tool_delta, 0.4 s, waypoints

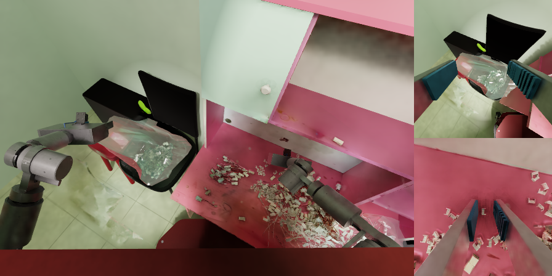R 339 817 396, 12 87 48, 97 0 -25, 22. L -376 554 406, 0 67 74, 100 -1 2, 74. Base. Camera 846, 0 84 54, 100 0 0

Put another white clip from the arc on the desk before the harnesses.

R494497511500500499499 L500500500 B500500500
